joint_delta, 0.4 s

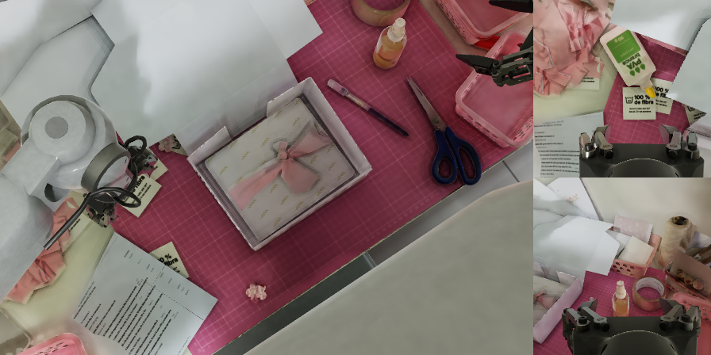R joints 82 -73 -87 116 3 -29 -80, 289 -448 201, 72 32 -61, 41 -91 0, 89. L joints 3 -59 53 -99 -151 2 -86, 379 51 81, 0 0 -100, 36 -93 0, 71. Camera 120 -8 1068, 17 -11 -98, -55 -84 0

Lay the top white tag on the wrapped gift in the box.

L509485511529512504520499
